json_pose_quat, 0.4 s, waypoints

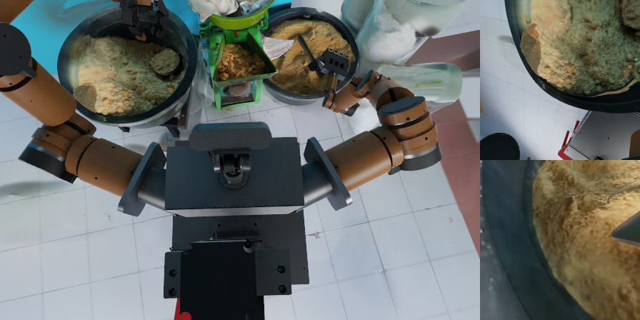R 637 -439 206, 7 42 -90, -54 78 32, 0, tips -106 -87 134, -90 -100 130, -50 -89 109, -37 -90 42, -19 -109 34. L 429 278 773, -64 8 -77, 71 -31 -63, 60, tips -94 72 151, -112 136 153, -84 150 151, -37 91 42, -18 109 36. Camera -221 -20 1591, 25 0 -97, -3 -100 -1
{"right": {"position": [0.637, -0.439, 0.206], "rotation": [0.092, -0.269, 0.938, 0.198], "gripper": 0.000, "thumb": [-0.106, -0.087, 0.134], "index": [-0.090, -0.100, 0.130], "middle": [-0.050, -0.089, 0.109], "ring": [-0.037, -0.090, 0.042], "little": [-0.019, -0.109, 0.034]}, "left": {"position": [0.429, 0.278, 0.773], "rotation": [0.229, -0.770, -0.539, 0.253], "gripper": 0.060, "thumb": [-0.094, 0.072, 0.151], "index": [-0.112, 0.136, 0.153], "middle": [-0.084, 0.150, 0.151], "ring": [-0.037, 0.091, 0.042], "little": [-0.018, 0.109, 0.036]}}

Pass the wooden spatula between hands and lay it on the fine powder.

{"right": {"position": [0.638, -0.439, 0.191], "rotation": [0.092, -0.269, 0.938, 0.199], "thumb": [-0.105, -0.087, 0.134]}, "left": {"middle": [-0.084, 0.149, 0.150], "little": [-0.018, 0.109, 0.035]}}
